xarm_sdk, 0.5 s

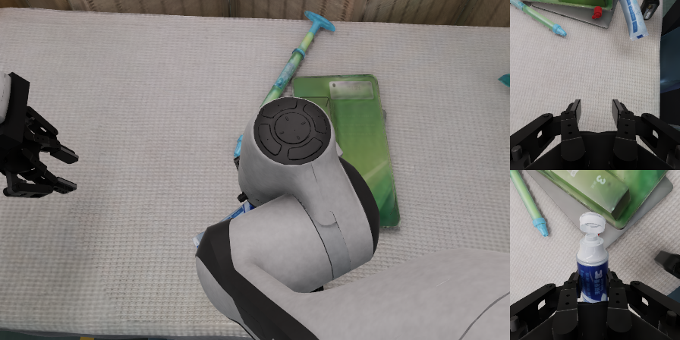R 375 37 169, 18 8 -98, -72 -67 -19, 28. L 378 338 218, 7 -45 -89, -98 -21 3, 41. Camera 103 26 840, 44 4 -90, 9 -100 0
right.set_servo_cartesian([375.4, 36.6, 168.8, -169.3, -3.9, -47.9])
right.set_gripper_position(278)
left.set_servo_cartesian([378.2, 338.3, 218.1, 177.9, -27.2, -76.7])
left.set_gripper_position(415)

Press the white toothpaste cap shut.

right.set_servo_cartesian([376.6, 23.8, 194.7, -170.4, -14.3, -31.9])
right.set_gripper_position(4)
left.set_servo_cartesian([430.4, 257.2, 242.1, 165.6, -18.3, -76.6])
left.set_gripper_position(0)
